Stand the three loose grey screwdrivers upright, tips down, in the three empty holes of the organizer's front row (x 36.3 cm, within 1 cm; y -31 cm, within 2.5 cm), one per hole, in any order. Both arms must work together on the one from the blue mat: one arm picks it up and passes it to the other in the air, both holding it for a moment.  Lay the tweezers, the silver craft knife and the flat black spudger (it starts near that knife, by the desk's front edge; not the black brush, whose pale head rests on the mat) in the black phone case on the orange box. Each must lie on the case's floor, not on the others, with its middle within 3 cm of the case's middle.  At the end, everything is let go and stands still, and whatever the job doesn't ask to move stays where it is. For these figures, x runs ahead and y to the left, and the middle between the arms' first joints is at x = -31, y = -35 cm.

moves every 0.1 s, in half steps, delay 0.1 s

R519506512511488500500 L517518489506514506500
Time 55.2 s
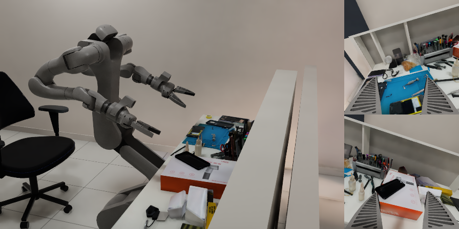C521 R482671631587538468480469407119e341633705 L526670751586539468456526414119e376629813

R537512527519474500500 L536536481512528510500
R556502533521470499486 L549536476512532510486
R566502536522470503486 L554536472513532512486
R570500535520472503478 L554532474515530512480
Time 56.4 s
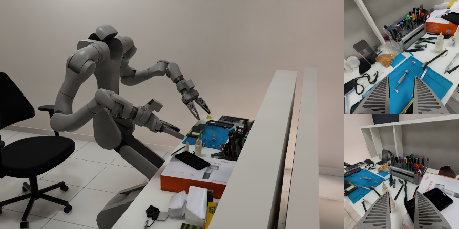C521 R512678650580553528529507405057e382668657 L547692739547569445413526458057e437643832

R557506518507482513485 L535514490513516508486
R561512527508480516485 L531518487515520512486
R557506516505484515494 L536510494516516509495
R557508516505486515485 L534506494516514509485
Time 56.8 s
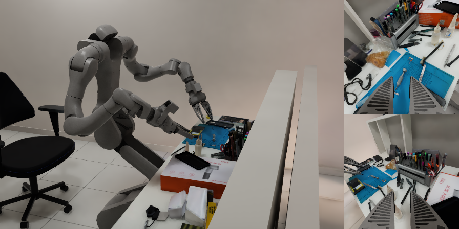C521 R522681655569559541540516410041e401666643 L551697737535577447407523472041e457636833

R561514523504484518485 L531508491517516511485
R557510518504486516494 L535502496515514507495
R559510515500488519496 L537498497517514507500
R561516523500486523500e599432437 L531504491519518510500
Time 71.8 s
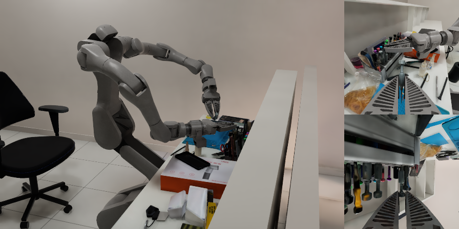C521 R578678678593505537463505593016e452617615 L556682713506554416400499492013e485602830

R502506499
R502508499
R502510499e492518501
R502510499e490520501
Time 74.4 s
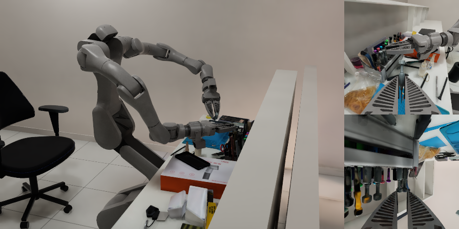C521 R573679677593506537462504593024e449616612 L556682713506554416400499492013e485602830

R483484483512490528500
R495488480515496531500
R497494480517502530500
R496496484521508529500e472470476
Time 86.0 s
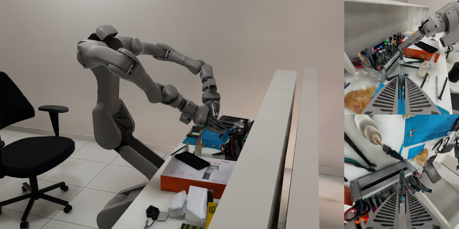C521 R563680670583554512519452586015e446592605 L556682713506554416400499492013e485602830

R510470516475480477490e508494506
R510478509473482478490
R510478511473480478490
R513476512475480477490
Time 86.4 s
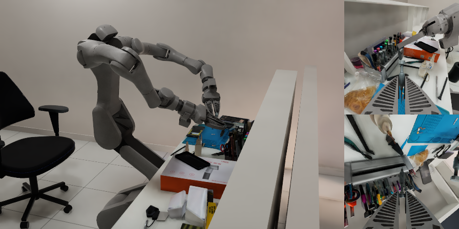C521 R564676673589543516498468595015e448590606 L556682713506554416400499492013e485602830

R514478510475482477490
R514480510475482477490
R513484508475480477490
R515488505473480478490
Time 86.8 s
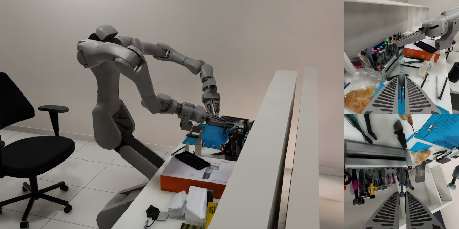C521 R566672675592532523480488597015e451589608 L556682713506554416400499492013e485602830

R516494503473480478490
R516498503475480479490e497528497
R520506497485490488490e489534493
R524514483494500496490
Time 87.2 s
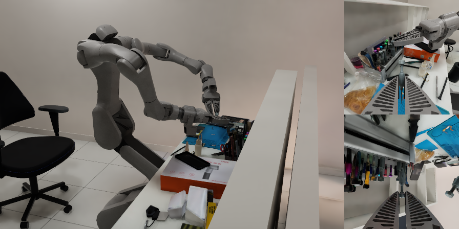C521 R569671676592524529468507594015e453591609 L556682713506554416400499492013e485602830

R519510493
R516506498
R513504500
R512506498
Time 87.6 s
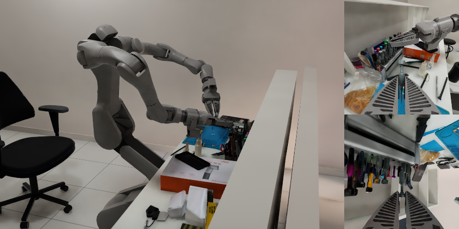C521 R572673675593523530468508594015e452595609 L556682713506554416400499492013e485602830

R514506497500498500490e495516498
R514504497e494516496
R510506492
R506502498
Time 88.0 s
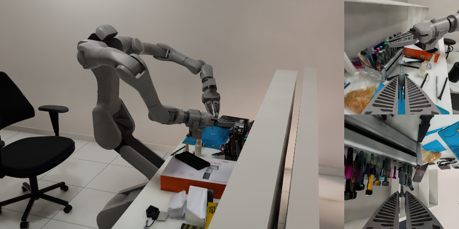C521 R575674674592523531467509594015e452596609 L556682713506554416400499492013e485602830

hold
hold
hold
hold
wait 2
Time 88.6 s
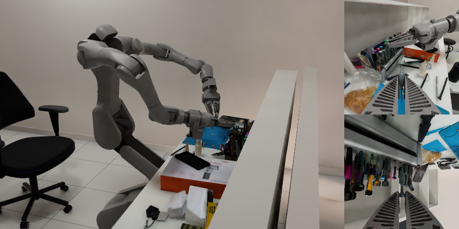C521 R575674674592523531467509594015e452597609 L556682713506554416400499492013e485602830

R502502499497500497490
R502504499494500496490
R499504503
R498504501
hold
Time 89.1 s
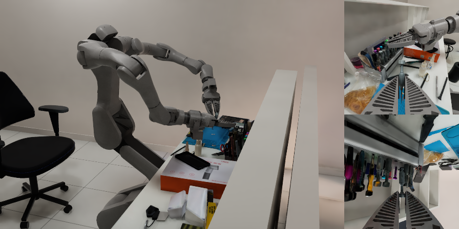C521 R575674674593523530467511594015e452598610 L556682713506554416400499492013e485602830

R500504500
R500508500
R500510500
R500510500
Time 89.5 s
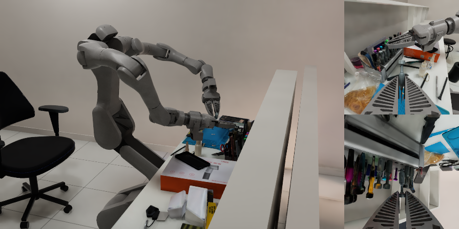C521 R576676673593523529467511594015e452599610 L556682713506554416400499492013e485602830

R499510503
R499510504
R499506504
R499504504
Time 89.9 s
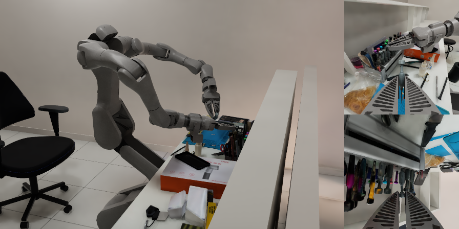C521 R576679673593523529468511594015e453601610 L556682713506554416400499492013e485602830

R502506506
R502508506
R501508504
R501502504499500498514
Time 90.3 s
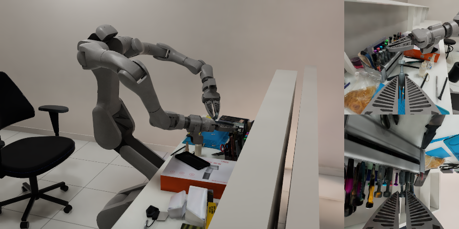C521 R576681673593523530467511594015e453602611 L556682713506554416400499492013e485602830

R501498504499500498511
R501496504499500498509
R501496504
R499496504
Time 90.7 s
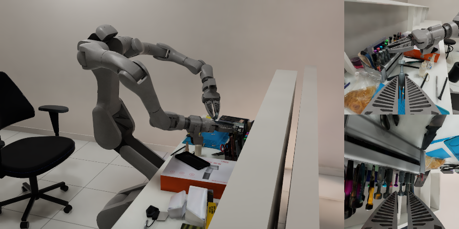C521 R576681673593523529468512594024e453603611 L556682713506554416400499492013e485602830

R499496504
hold
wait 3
R475488494
R450474486
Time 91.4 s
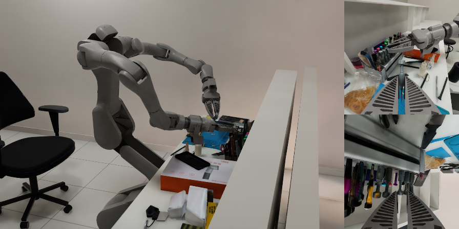C521 R574680674593522530467512594024e452600610 L556682713506554416400499492013e485602830

R456468484500490513500
R470464494502482525500
R482454496503480527500e449416463
R484450504503480527500e449428471 Le494516502
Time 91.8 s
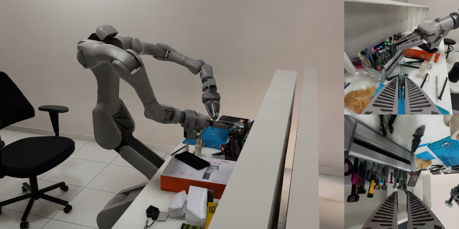C521 R565675675584535541455505589024e446587605 L556682713506554416400499492013e485604830

R486450503503480527505 L505494477485500499490e495542498
R486446509503478527505 L497504456473500501490
R487442511503478527500 L508488444464498496490
R488442513503478527500 L511480441462496495490
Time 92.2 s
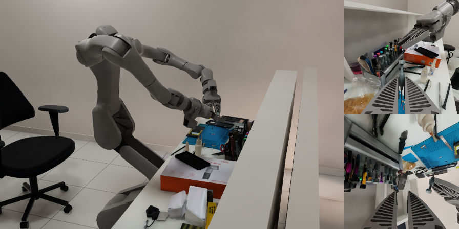C521 R561666678567549555441491580027e441575603 L558681706507540409400500492013e485612828

R486448514502480525500 L510482445465496498490
R487456511503484520500e508474512 L509482454470496498490
R490466508502486516500e510484509 L508482463475496496490e495562474
R496484499501494510500 L506488481486498497490
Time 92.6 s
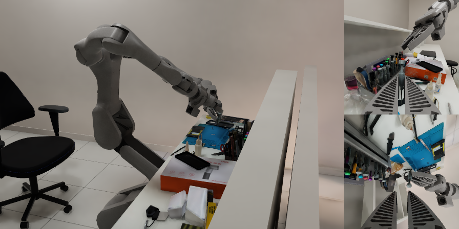C521 R559657681551557565433479571027e442568605 L560678696510520403401500489013e485624823

R499494498 L503492486489498498490
L507488485489498498490
L507490485489498498490
L506492487490500497490
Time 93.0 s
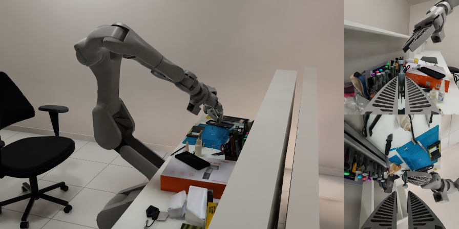C521 R559657681550557565433479571027e443567606 L560677693511512401401500488013e485630820

L507490489490500497490
L507488491490498497490
L506490492493498498490
L506492492493498498490
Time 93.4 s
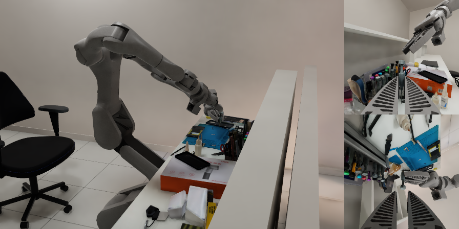C521 R559657681550557565433478571027e442567606 L560676690512507401401500488013e485634817

L505494496495498498490
L504492501
L505494502
L505496502
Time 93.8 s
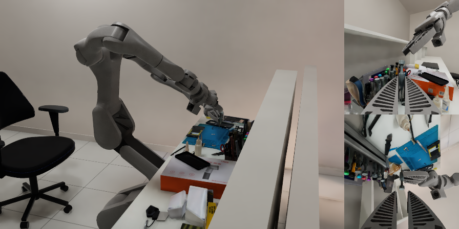C521 R559657681550557565433478571027e442567606 L560676689512505401401500488013e485635816

L505496502
L504494505
L504494505
hold
hold
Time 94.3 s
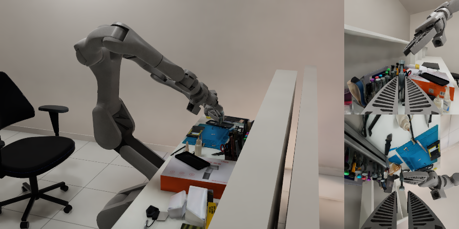C521 R559657681550557565433478571027e443567606 L561676689513505401401501487013e485635816

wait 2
R510506509
R517512517
R513514512
R510514511
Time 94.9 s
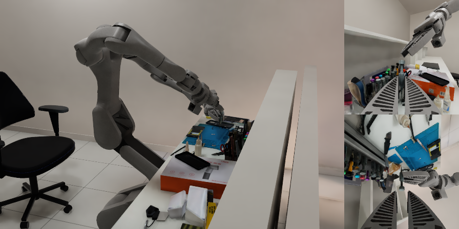C521 R560658683550557565433478571027e445568607 L561675689513505401401501487013e485635816

R513512512
R511512513
R509508507
R508504506
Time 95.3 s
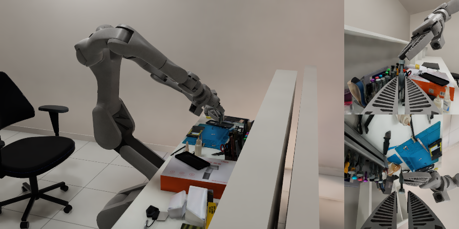C521 R562660685550558565433478571027e447569608 L561675689513505401401501487013e485635816

R508506506
R509508507
R510508509
R510506509
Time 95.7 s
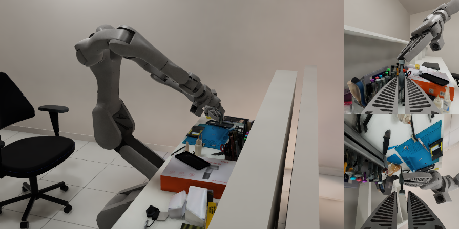C521 R563661687550558565433478571027e448570609 L561675689513505401401501487013e485635816

R508504504499500498472
R504500501499500498472
R503500501500500500484
R504500501500500500484
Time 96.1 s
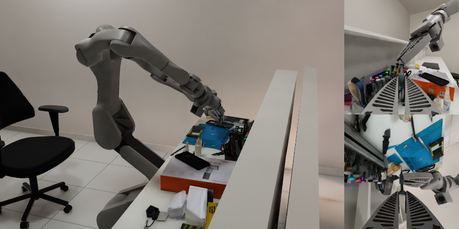C521 R563662687550557565433478571016e449570609 L561675689513505401401501487013e485635816

R504500501499500498484
hold
hold
hold
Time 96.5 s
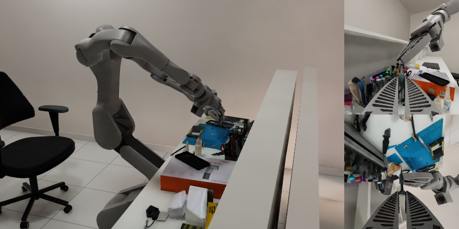C521 R563662687550557565433478571016e449570609 L561675690513505401401501487013e485635816

hold
L499500498498500501522
L499500498498500501522
L499500498500500500517
hold
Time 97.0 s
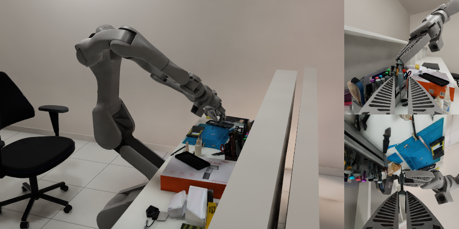C521 R564661687550557565433478571016e449570609 L561675689512504401401501488033e485635816

hold
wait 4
L494500530
L490500561
L493498547
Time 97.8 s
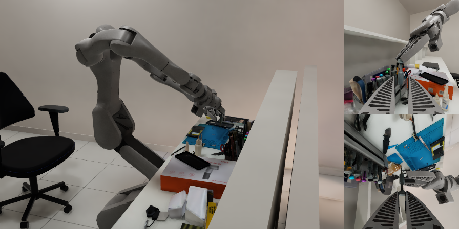C521 R564662687550557565433478571016e449571609 L560675695513505401401501487033e484633818

L491506535515504501500
L487508541530506502500
R508496476493490498490 L485518548537506502500
R518494449483482495490 L478532546539508501500
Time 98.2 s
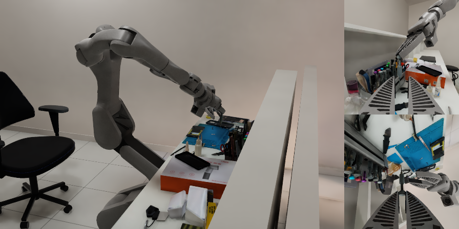C521 R564661686549558566431480569016e450571610 L557678702509521403400501491033e483623825

R525496434479478495490 L476540545539508501500
R523496434477474495490 L477540542538506499500
R527504444475474494490 L474544541538506499495e490458519
R528508454475474494490 L471544542538508499495e488468515
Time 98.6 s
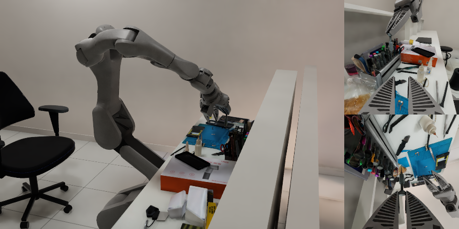C521 R570659674540566563418494557016e455572615 L553687711505547412400504496031e482611830

R542518470484484497490 L462550541539508503495
R556528480493494498490 L464546541539506503500
R533524497 L472536535539506501500
R507516502 L474534533539506501500e505502496
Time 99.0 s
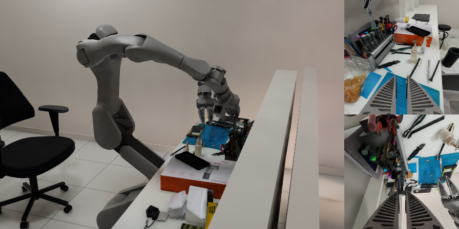C521 R578662669537570561414501551016e462579620 L545698720500570428400502502026e482607831

R497504503 L478528527536506500500e511518490
L473534520535506502500
L479530514535506502500
L493514505532506501500
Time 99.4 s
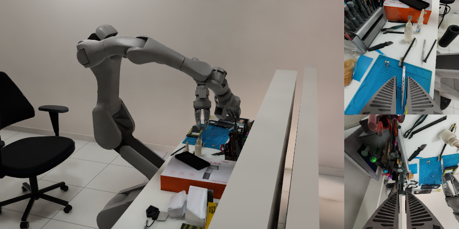C521 R578663669537570561414500551016e463580621 L540707728496587451400499507026e486608828

L502500495519504500500
L509496488506502498500
L502510495504502499500
Re499510496 L499514498
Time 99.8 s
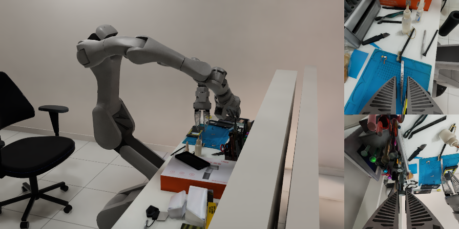C521 R578663669537570561414500551016e463581621 L540709727495592460400499509026e491611824

Re499510496 L501510497503500501500
R499506492 L500510500
R501504496 L499508498504500501500
L500510500
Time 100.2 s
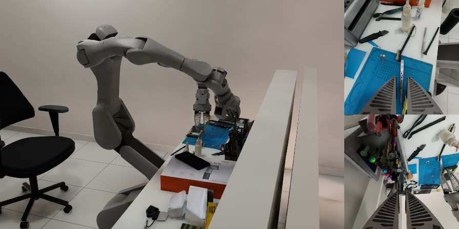C521 R578663669536570561414500551016e463581621 L540712728495593462400498509026e492612823

L501506497
L502506499e508488497
Le508488497
L508490499
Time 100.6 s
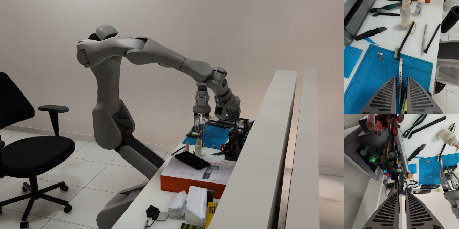C521 R578663670536570561414500551016e463582621 L539714728495593463400498509026e493612822

L504494499
L501496497
L501496496
L501496497
hold
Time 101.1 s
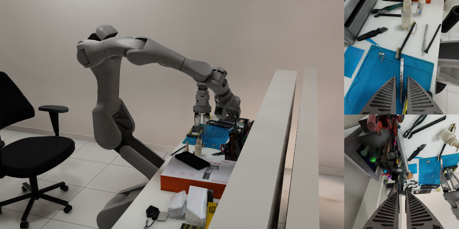C521 R578663669536570561414500551016e463582621 L540713727495593463400498509026e493611822

hold
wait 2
R500502500501500502490
R499504498503498503490
R499504503
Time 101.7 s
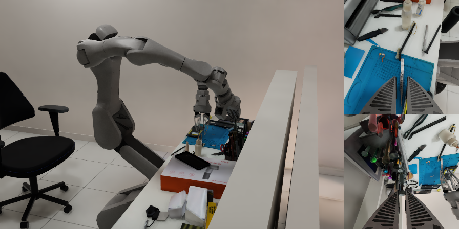C521 R578663669535570562414499551016e463583621 L540713727495593463400498509026e493611822

R499504503
R499504504
R499506504
R501508504
